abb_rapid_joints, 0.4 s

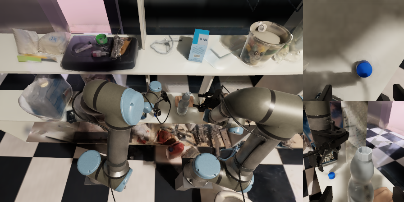R joints -106 -110 -141 1 152 -66, 426 -298 231, 43 80 -42, 88 -47 0, 87. L joints -111 -117 -119 -34 92 38, 430 -26 66, 0 0 -100, -86 -51 0, 88. Camera -167 -36 1149, 53 3 -84, 3 -100 -1
T_ROB_R: MoveAbsJ [-106.3,-109.7,-140.8,1.0,151.8,-66.5], vmax, fine, tool0;
T_ROB_R: g_MoveTo 87.1;
T_ROB_L: MoveAbsJ [-111.5,-117.2,-118.8,-34.3,91.6,38.0], vmax, fine, tool0;
T_ROB_L: g_MoveTo 87.6;

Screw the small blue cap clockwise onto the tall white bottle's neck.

T_ROB_L: MoveAbsJ [-111.9,-118.8,-118.1,-33.6,91.4,37.8], vmax, fine, tool0;
